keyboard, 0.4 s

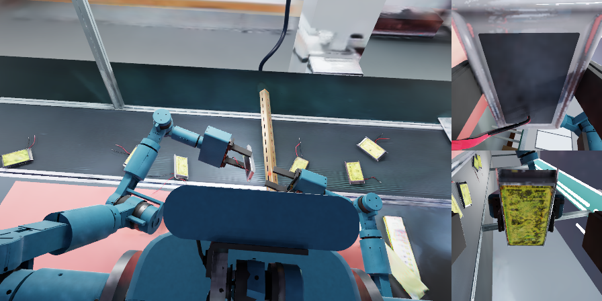R 170 757 515, -94 -19 28, 20 -98 2, 72. L 78 739 575, 94 19 -29, 21 -98 3, 58. Camera 953, 1 77 64, 100 -2 0

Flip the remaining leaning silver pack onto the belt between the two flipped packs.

R> a22 r4 w7 e1 L> a1 w1 x11
